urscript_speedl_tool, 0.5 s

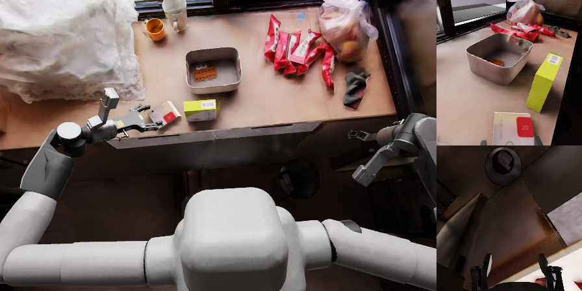R 470 852 237, 7 98 20, -82 -6 56, 69. L -223 864 339, 73 49 47, 59 -11 -80, 70. Camera 906, 0 97 26, 100 0 0

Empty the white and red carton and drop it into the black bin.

speedl(in_tool([0.000, 0.000, 0.000, 0.00, 0.00, 0.00]), a=5) # right
rq_move(0) # right
speedl(in_tool([-0.023, 0.014, 0.029, 0.00, 0.00, 0.00]), a=5) # left
rq_move(0) # left
